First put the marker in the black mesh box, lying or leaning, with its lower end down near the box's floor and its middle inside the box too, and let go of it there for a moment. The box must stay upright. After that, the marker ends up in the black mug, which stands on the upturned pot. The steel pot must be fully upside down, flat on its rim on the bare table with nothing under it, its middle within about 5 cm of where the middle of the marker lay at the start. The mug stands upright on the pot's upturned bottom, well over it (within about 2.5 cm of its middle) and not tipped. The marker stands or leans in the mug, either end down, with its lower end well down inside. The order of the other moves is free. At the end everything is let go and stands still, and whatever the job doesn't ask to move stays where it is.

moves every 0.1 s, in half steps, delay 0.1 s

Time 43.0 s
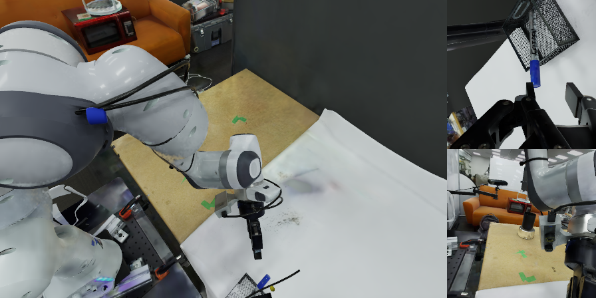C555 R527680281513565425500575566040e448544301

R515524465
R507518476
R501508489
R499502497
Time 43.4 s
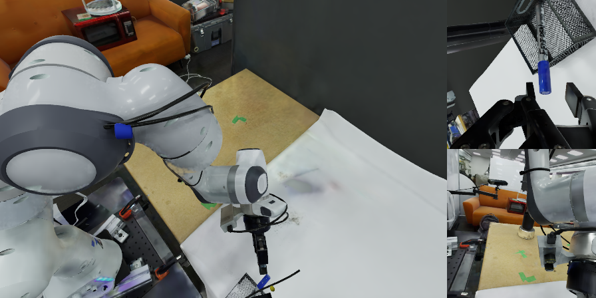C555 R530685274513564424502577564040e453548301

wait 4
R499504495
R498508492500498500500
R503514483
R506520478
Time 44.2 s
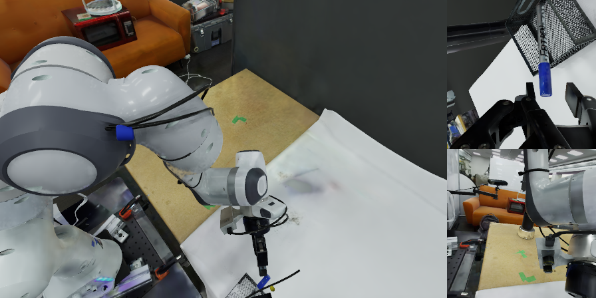C555 R530686272513564424501577564040e454549301

R507524472501498498500
R508528470
R506524473
R506520478
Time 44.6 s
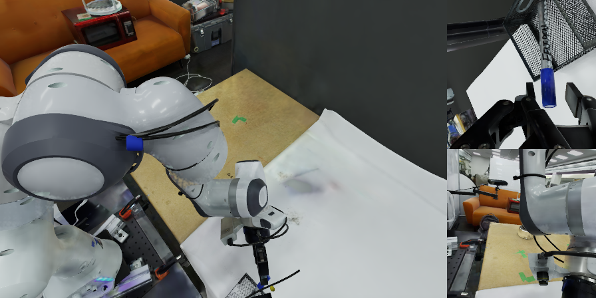C555 R531690267514564424501576565040e456550300

R505512487
R503510490
R503506495500500500460
R504502498500500500460
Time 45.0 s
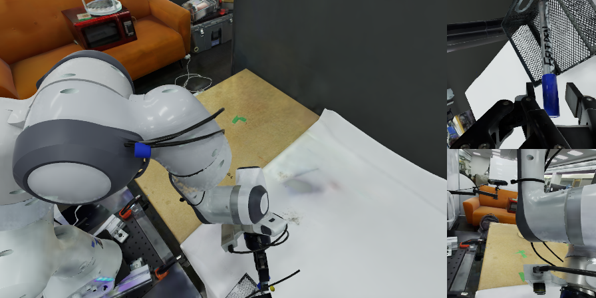C555 R531693264514564424501576565036e458552300

R503500499500500500464
R501502498500500500473
R501502498500500500482
R501502498500500500484
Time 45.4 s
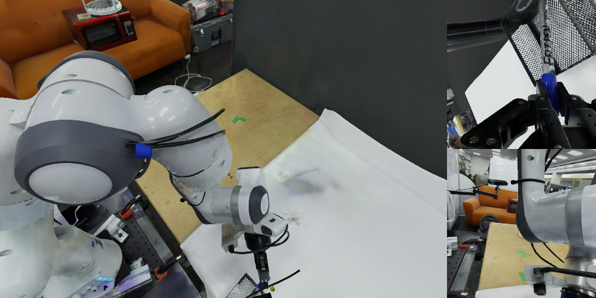C555 R532693264514564424501576565016e458552300

R500500500500500500484
R503492502500500500484
R504484505
R511462513
R511446520499498502490
R510426535502492504490
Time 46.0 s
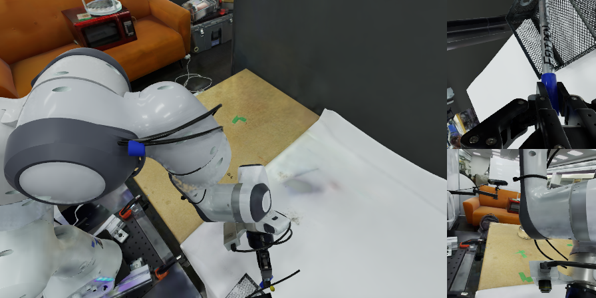C555 R534687266515564425501576565016e455549299

R501416542503490506490
R483412557506482510490
R470416568506476513490
R450432584510470515490
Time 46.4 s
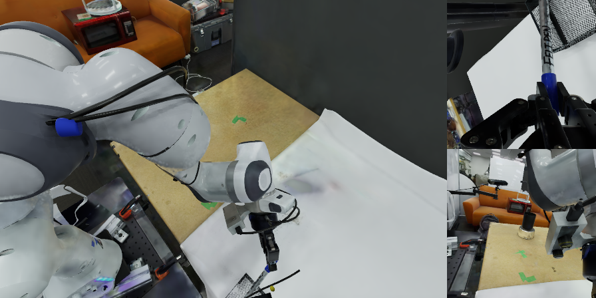C555 R534670278522568430487573567016e442539295

R439438587511466518490
R430452598511464518490
R426458601511464518490
R427464603511464518490
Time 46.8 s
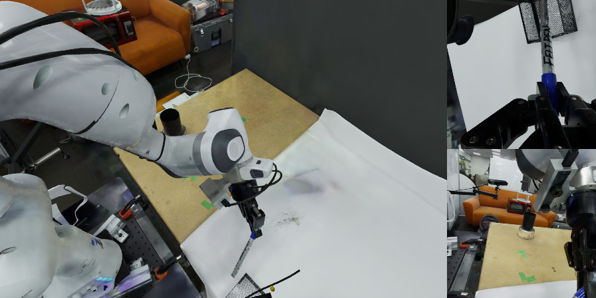C555 R521659298530576442460565564016e425531291

R427464603512464519490
R427464603511464518490
R427464603511464518490
R427462603511464518490
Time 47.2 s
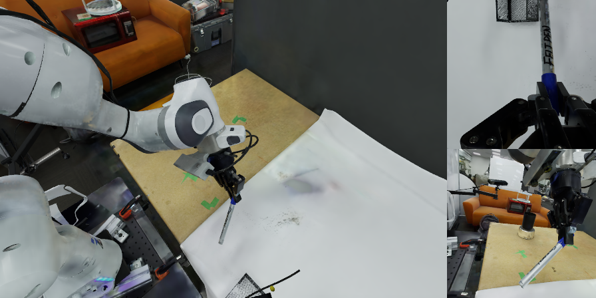C555 R507652321535583457436554555016e411528286

R425462602511464520490
R426460601511462520490
R426460601510464519490
R428460602511464518490
